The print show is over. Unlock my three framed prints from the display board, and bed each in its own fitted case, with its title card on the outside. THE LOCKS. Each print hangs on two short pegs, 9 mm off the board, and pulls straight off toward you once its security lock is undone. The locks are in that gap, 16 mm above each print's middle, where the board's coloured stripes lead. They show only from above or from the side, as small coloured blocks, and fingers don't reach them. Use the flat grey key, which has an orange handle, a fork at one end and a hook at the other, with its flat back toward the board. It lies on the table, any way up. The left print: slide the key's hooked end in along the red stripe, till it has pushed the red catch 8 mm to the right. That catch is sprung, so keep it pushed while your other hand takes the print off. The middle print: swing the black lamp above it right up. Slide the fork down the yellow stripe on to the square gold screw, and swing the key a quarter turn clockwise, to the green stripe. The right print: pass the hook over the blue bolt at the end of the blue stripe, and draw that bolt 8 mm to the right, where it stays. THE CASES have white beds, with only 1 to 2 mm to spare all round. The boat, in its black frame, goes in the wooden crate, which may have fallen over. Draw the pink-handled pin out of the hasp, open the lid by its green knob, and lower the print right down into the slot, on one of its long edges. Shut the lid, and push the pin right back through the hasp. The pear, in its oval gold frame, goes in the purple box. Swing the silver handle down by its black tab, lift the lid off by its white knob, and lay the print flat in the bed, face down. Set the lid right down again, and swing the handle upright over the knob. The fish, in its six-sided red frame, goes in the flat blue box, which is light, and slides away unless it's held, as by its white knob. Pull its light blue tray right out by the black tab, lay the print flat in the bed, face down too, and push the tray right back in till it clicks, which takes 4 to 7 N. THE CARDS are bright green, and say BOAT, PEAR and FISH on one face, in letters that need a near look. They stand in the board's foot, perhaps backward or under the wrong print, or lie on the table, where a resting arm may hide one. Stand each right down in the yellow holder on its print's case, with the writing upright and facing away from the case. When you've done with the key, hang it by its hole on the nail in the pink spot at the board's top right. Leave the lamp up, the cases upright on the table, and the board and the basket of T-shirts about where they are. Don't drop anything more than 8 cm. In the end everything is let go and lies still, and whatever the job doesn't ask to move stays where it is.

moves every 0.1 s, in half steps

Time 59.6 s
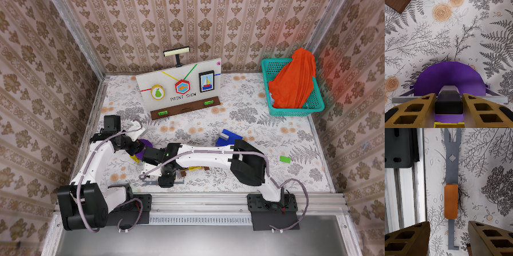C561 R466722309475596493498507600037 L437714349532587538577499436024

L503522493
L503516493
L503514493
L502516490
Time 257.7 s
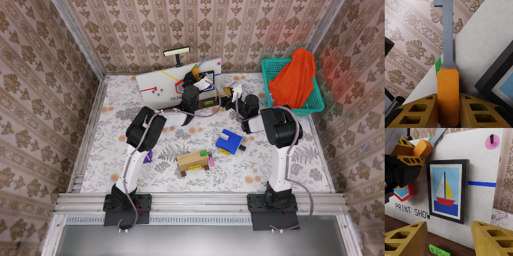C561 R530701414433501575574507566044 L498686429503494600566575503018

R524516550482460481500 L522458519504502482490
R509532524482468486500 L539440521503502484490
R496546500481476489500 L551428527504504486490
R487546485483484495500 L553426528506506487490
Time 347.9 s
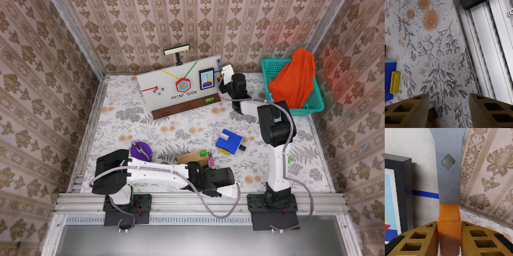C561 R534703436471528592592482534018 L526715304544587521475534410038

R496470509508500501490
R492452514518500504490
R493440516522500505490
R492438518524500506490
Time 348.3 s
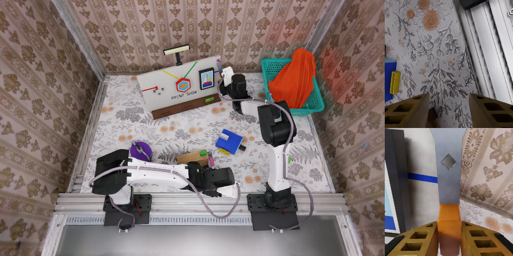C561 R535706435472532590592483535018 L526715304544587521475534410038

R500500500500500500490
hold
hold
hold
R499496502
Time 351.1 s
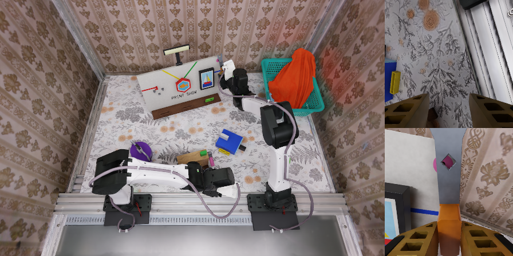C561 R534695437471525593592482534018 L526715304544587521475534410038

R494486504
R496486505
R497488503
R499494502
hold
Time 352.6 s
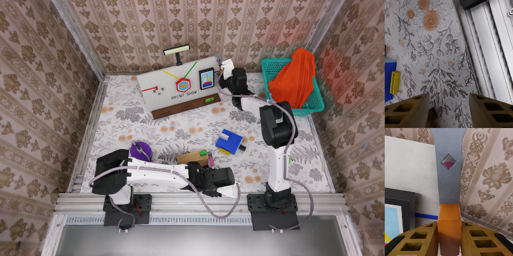C561 R533694438470524592592482534018 L526715304544587521475534410038

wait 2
R502496501
R502494501
R502494501
R502494501
R502496501
R502496501
R502494501
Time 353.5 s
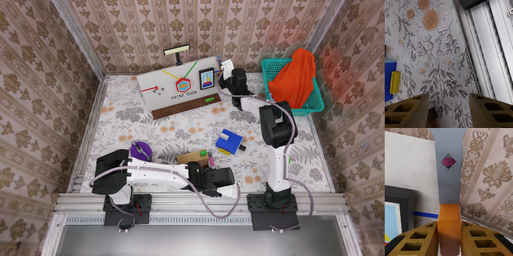C561 R533695438471524593592481534018 L526715304544587521475534410038

R500496500
hold
hold
hold
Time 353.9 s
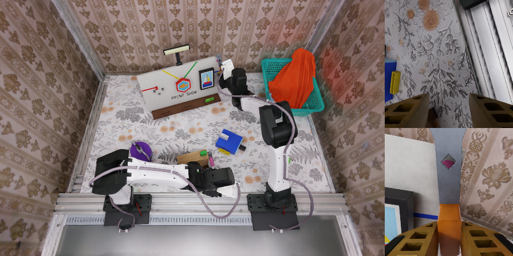C561 R533695438471523593592481534018 L526715304544587521475534410038

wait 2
R500504500498500499490
R500508500
R500510500
R500514500496500498490
R500516500
R500520500
R500520500
R500518500
R500516500
R500514500
R500514500
R500514500
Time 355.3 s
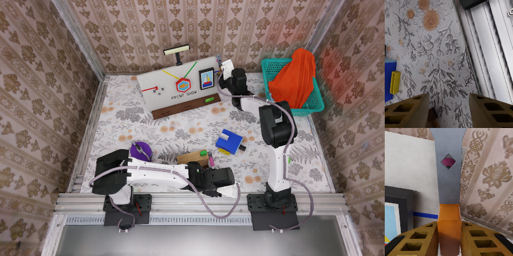C561 R533695438471523593592481534018 L526715304544587521475534410038

R500514500
R501514498
R501514498
R501514498494500499490
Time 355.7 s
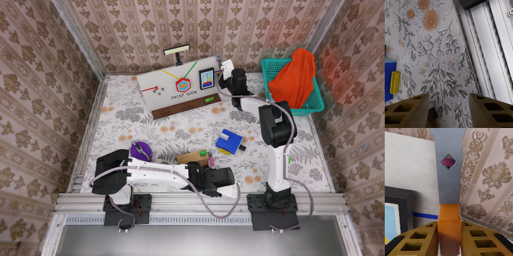C561 R533695438471523593592481534018 L526715304544587521475534410038

R501514498494500499490
R501514498495500498490
R501514498495500498490
R501516498494500499490
R502518496492500499490
R502518496493500497490
R502518496493500497490
R502522496492500499490
R502524496492500499490
R501526498492500499490
R501528498492500499490
R501528498492500499490
R501528498490500498490
R502524496492500499490
R501514494494498499490
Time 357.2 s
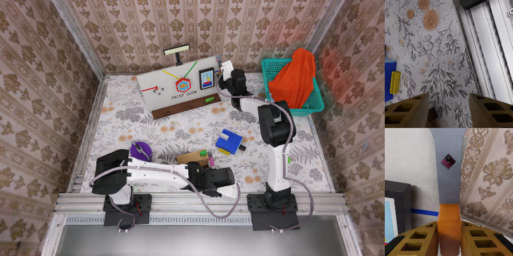C561 R533697439472524593592481533018 L526715304544587521475534410038

R501514494494498499490
R501514494494498499490
R501512494494500499490
R502512495495500498490
R502512496495500498490
R502512496495500498490
R502512496495500498490
R500510496
R502508496
R502508496
R502508496
R502508496
R502508496
R502508496
R502508496
R502508496
R502508496
R502508496
R499508502
R497510507
R497510512
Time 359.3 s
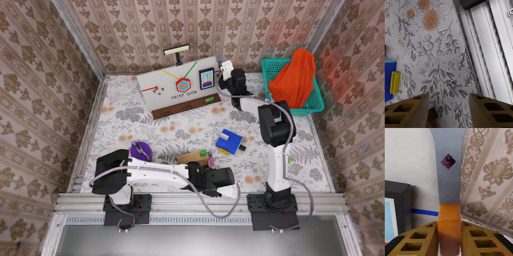C561 R533697439472525593592481533018 L526715304544587521475534410038

R495510515
R495510515
R496510514
R496510514
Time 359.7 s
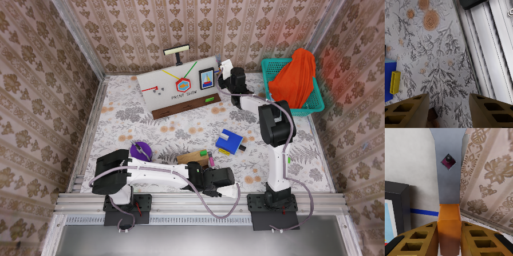C561 R533697439472528592592481534018 L526715304544587521475534410038

R496510514
R496508514
R496508514
R496510509
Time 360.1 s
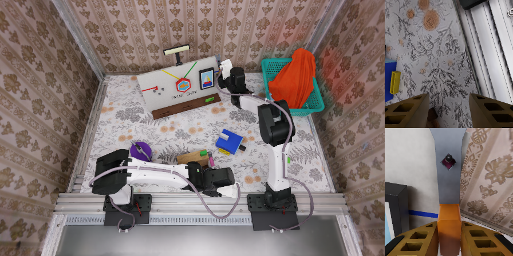C561 R532698440472527592592481534018 L526715304544587521475534410038

R498508505
R499506502
R500506500
R500506500
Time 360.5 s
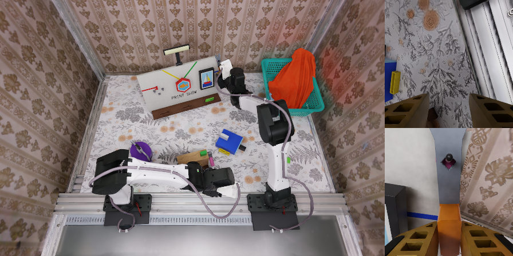C561 R532698441472526592592481534018 L526715304544587521475534410038

R500506500
R501504498
R501504498
R501504498
R501504498
R501504498
R501504498
R501504498
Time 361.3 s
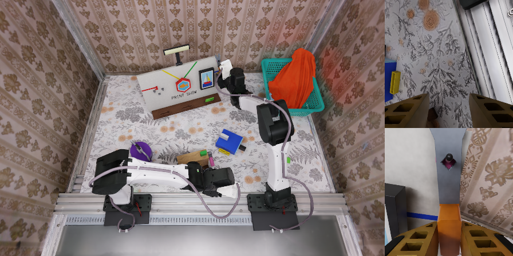C561 R532698441472525592592481533018 L526715304544587521475534410038

R501504498497500501519
R501502498498500499519
R502500496500500500514
R498452504515500505500
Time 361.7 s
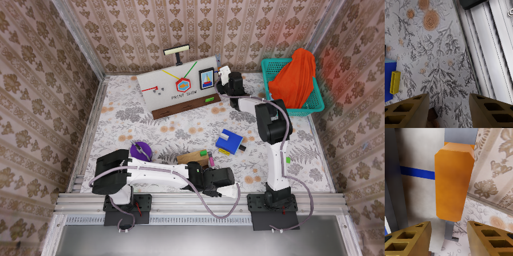C561 R533711438473539588592482536035 L526715304544587521475534410038

R503404488526500510500
R510392474528500510500
R513382462528500510500
R506352485538500513500
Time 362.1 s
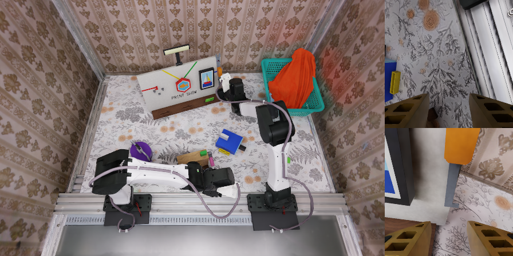C561 R535717430474546585591483537035 L526715304544587521475534410038

R498338510544500515500
R495346522544500515500
R496362520538500513500
R499364506538500513500
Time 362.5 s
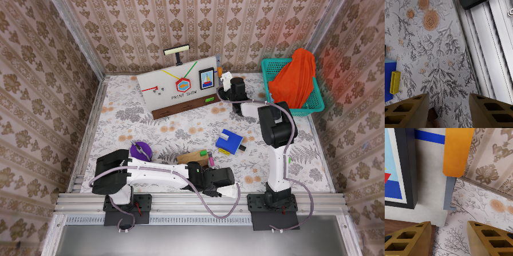C561 R535713430474543586591482537035 L526715304544587521475534410038

R502362495536500512500
R505366489536500512500
R503378493535500511500
R503394497531500509500
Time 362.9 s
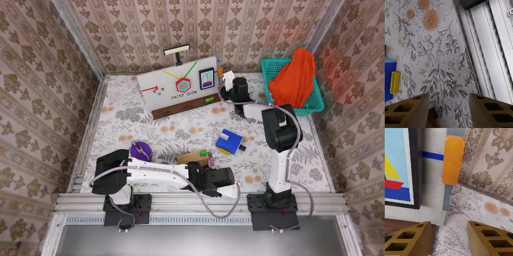C561 R536707426473540588591482536035 L526715304544587521475534410038

R503402497528500510500
R503402497528500510500
R502396496530500511500
R500394500531498509500
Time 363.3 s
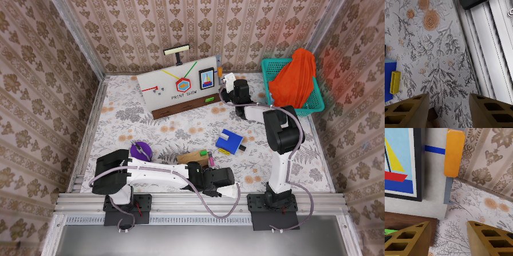C561 R537708424473541587591482536035 L526715304544587521475534410038

R499396506531498509500
R498400510531500509500
R495404511530498511500
R495404511528498510500
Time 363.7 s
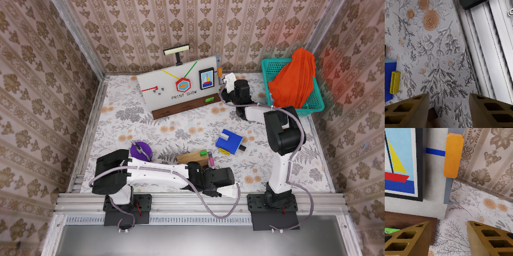C561 R537707423473540588591482536035 L526715304544587521475534410038

R497404512530500511500
R495402511531500509500
R497410512529500509500
R498434510521500507500
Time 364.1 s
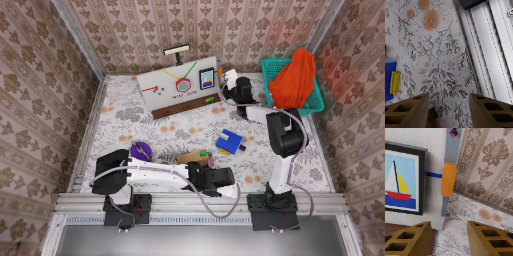C561 R537697424472531591592481535035 L526715304544587521475534410038

R499466508514500504500
R498490505
hold
R499506502
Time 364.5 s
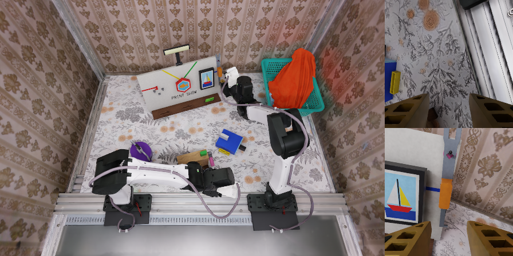C561 R537694424471526592592481534035 L526715304544587521475534410038

R499508502
R499510502
R499510502
R499510502
R499508502
R499508502
R499508502
R499508502
R510518474492494499510 L508494521491506505510
R517526446485486495510 L517490540482512507510
R525534419482482492506 L523484556475516511506
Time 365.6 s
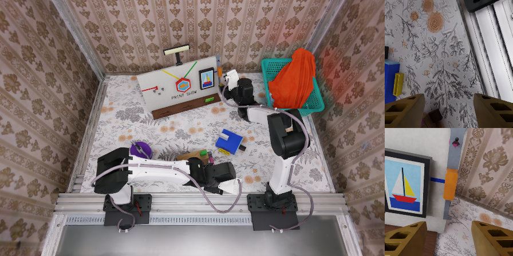C561 R537698421468531590591482538044 L528713308544588518474531409047

R525512430485484494500 L516492542478516510500
R521496428490482493500 L508504532475522511500
R517502422488480492500 L503510532471526511500
R523522403480478491500 L510508542467528510500
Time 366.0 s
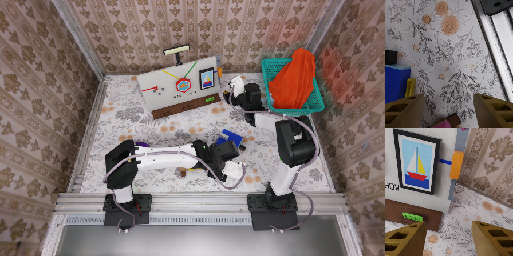C561 R541699411462536585587482546045 L532711318544590506469522408048

R520522421482482492500 L505506537473522508500
R520524421480480491500 L500506535472524505500
R518528414480478491500 L498506534467526501500
R524536397476476489500 L500506548464526497500
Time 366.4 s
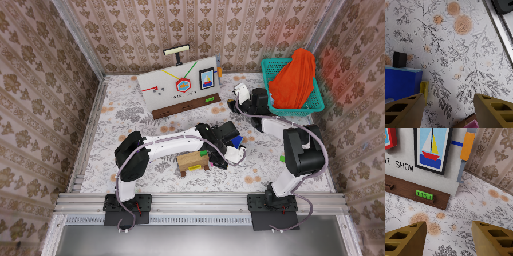C561 R545702400457543579582483554045 L534710329544589494463512408048

R518530414480480491500 L496508540469520497500
R516530415480480491500 L490510537470520493500
R516534409477478492500 L489508535468522488500
R524542392474476490500 L490506548466522483500
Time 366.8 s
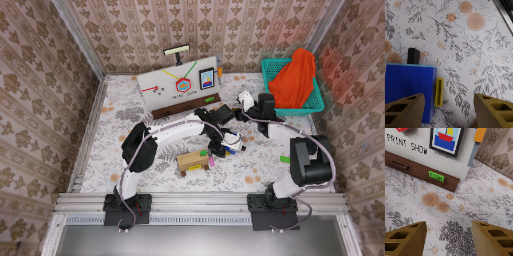C561 R548704390452550572577484562045 L534710340548586483458505409048

R518534410477480492500 L489508539472518485500
R515536406477478492500 L484508541472516483500
R514540399475476493500 L484506537472516479500
R520548386471476491500 L485506548470516474500
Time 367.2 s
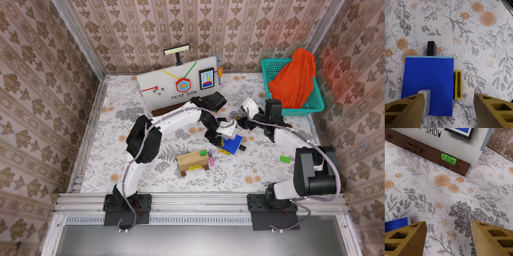C561 R552707379448557564571485569045 L532711352556579475456503410048

R514538404474480495500 L484508537475512478500
R511540400472478494500 L478508540476510476500
R513542392472476494500 L477508538476512474500
R519548379468474493500 L480506550475510467500
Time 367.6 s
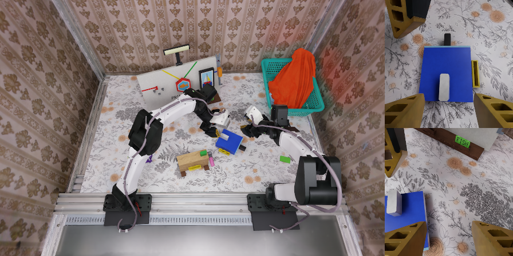C561 R556710369446563556564488576045 L529712363564571470454504411048

R510540393471476496500 L482508536476508474500
R508540394471476496500 L490516507479508482500
R504540392472476499500 L506518476483510490500
R507536391472478499500 L518518464484510493500
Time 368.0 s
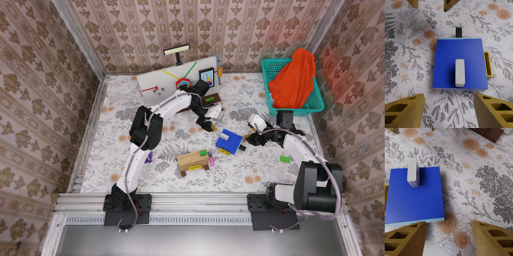C561 R560714360445569546557491581045 L526713370569566468455504411048

R503530399473480501500 L521524463485508495500
R499526408475482502500 L519528467485508495500
R494524421477486503500 L513530471484506497500
R485526434481488504500 L509528475484504497500
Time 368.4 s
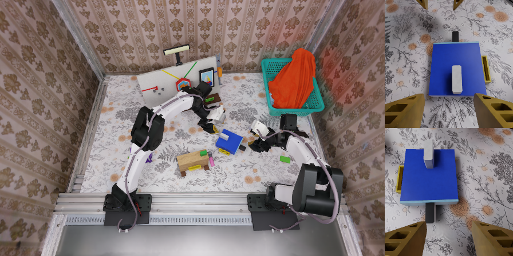C561 R562717353445573540552493585045 L528714368568565467453504412048

R481526448482492505500 L506524476484504497500
R480528456483494508500 L506522476484504497500
R479526462486496507500 L505520478484504497500
R479528469488496508500 L505520478484504497500
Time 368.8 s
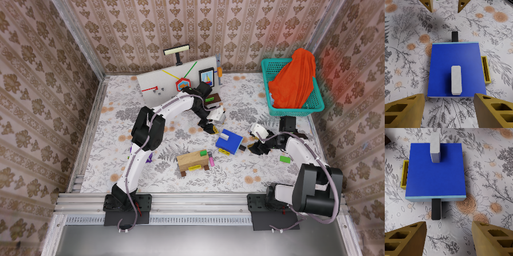C561 R561719351444574537551495586045 L528715367568564465453503412048

R477528472488496508500 L504518480486504498500
R480524476488498508500 L503510484490502498500
R485518476488500508500 L502502490
R487514475488500508500 L500496496
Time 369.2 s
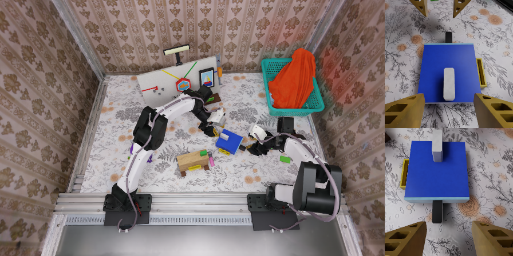C561 R561721351444574537550494587045 L529718365568562461452498413048

R486514472486500507500 L501494503
R486514472486500507500 L499494502
R487514470486500507500 L498494504
R488512473486500507500 L498496504
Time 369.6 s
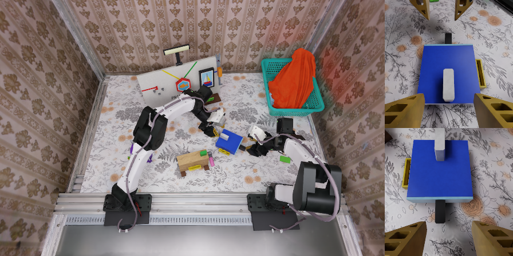C561 R560722350443574536550496587045 L529718365569561460451498413048

R491506481489500506500 L499496502
R494504484492500503500 L499496502
R495504487493500501500 L499496502
R498504490 L499494502
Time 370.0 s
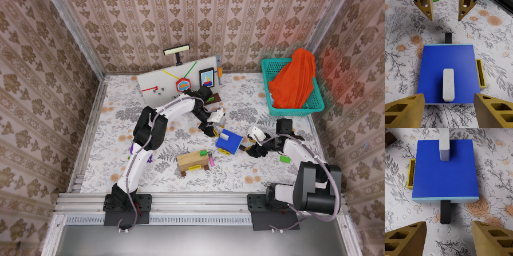C561 R559722348442574534550499587045 L529718365569561461452498412048

R498502495 L499494502
R501500498 L499494502
L499494502
L499494502
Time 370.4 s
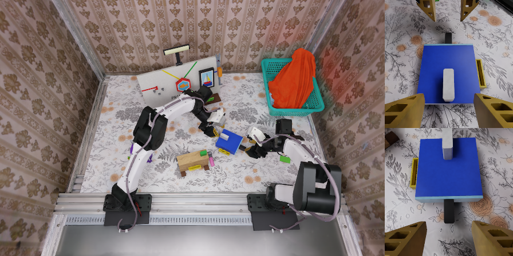C561 R559722348441574533550501587045 L529718365569561461452498412048

L499494502
L499496502
R496512505 L507508499
R491526509 L513520495
R487538510 L517528490
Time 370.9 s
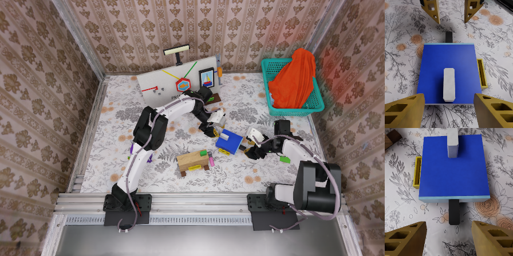C561 R557725346441575530549504587045 L529719365569561461452498412048

R491536520505500498500 L520530489
R497526527510502498500 L521528492
R501514531512502497500 L516522498
R500512529512502497500 L512524499
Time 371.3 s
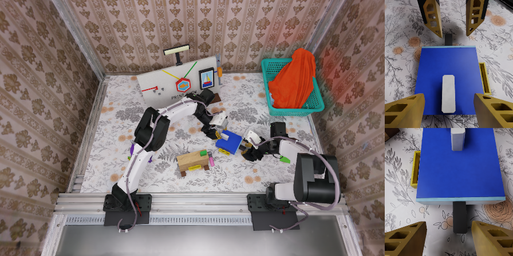C561 R555729346440574529549506587045 L532721363569561461452499412048

R499512526512502497500 L508528497
R499516522511502496500 L510534493
R499518522509502495500 L511534494
R500518524509502495500 L511536494
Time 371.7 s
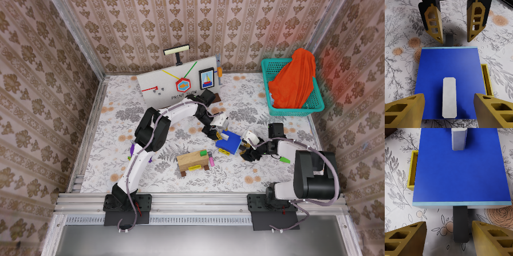C561 R554732347439574529548505587045 L533722363570560462452500412048

R503514523509502495500 L509536495
R508508521509504495500 L504536495
R508504521509504495500 L502536496
R507504518509504495500 L502534496
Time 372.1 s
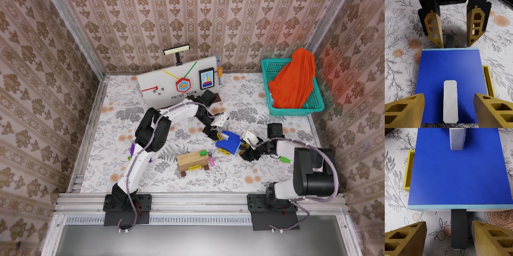C561 R554733348439573530548505587045 L534722363570560462452500412048

R508504517509502495500 L502534496
R509504515507502494500 L502532496
R507502514507502494500 L499532497
R506502511504502495500 L498530499
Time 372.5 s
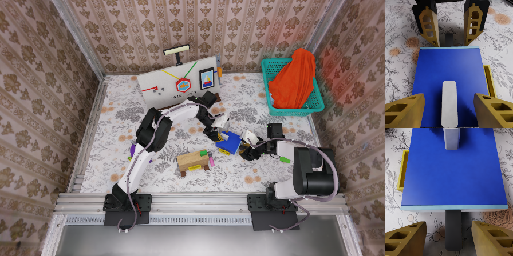C561 R554733349440574532549502587045 L534724362569561461452499412048

R504500506 L497520501
R502502501 L499506502
hold
L500496500
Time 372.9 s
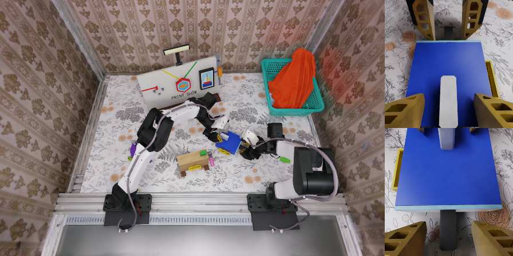C561 R555733350441574533550501587045 L534727362569562461452498412048

L500496500
L500496500
hold
L500496500
L500496500
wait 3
R500500500500500500462 L500496500501500498460
R500500500500500500462 L500496500501500498460
R500500500500500500481 L500496500501500498479
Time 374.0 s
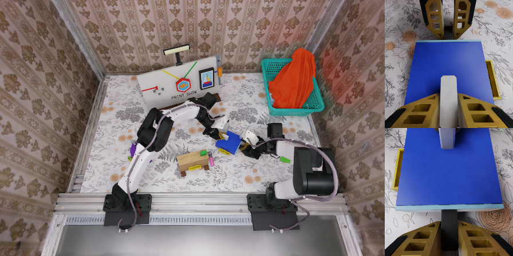C561 R555733350441574533550501587014 L534727362569562461452498412014

R500500500500500500494 L500494500501500498494
R500500500500500500494 L500494500501500498494
R500500500500500500494 L500496500500500500494
L500496500
L500496500
L500494500
L500496500
L500496500
L500496500
L500496500
L502496501
L502496501
L501496503
L501496503
L501496503
L502496501
R517498492 L502496501
R534498482 L501496503
R547498473 L501496503
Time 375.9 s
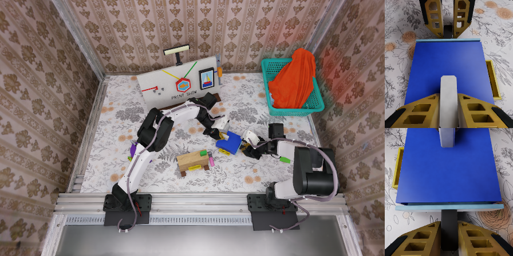C561 R556733349440573533549501587014 L535727362569562461452499413014

R556498468 L501496503
R559500465 L497496503
R559498465502498495490 L497496501
R555498465501498494490 L496496498
